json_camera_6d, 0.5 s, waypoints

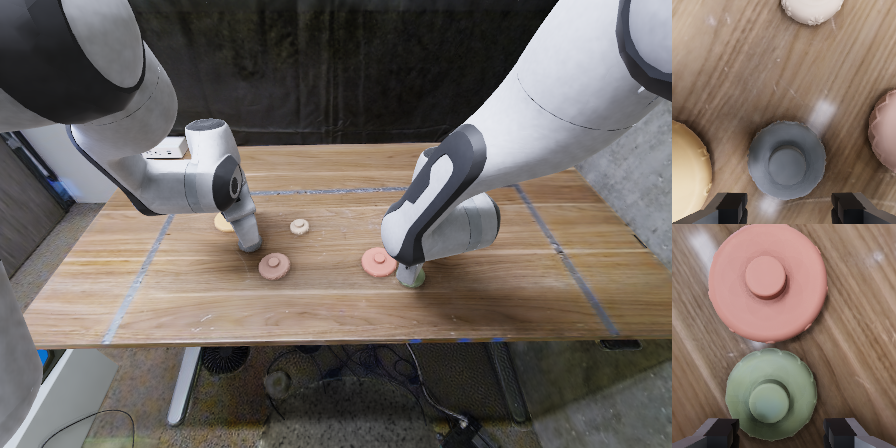R 185 83 713, 3 70 71, 50 -63 60, 43. L -234 15 779, 1 70 72, 52 60 -60, 44. Camera 629, -1 -69 -72
{"right": {"position": [0.185, 0.083, 0.713], "rotation": [-0.868, -0.336, 0.365, 0.496, -0.627, 0.601], "gripper": 0.043}, "left": {"position": [-0.234, 0.015, 0.779], "rotation": [0.851, -0.384, 0.357, 0.524, 0.605, -0.599], "gripper": 0.044}}

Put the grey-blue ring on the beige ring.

{"right": {"position": [0.187, 0.087, 0.703], "rotation": [-0.878, -0.332, 0.345, 0.479, -0.636, 0.605], "gripper": 0.044}, "left": {"position": [-0.234, 0.016, 0.782], "rotation": [0.851, -0.384, 0.358, 0.525, 0.604, -0.600], "gripper": 0.044}}
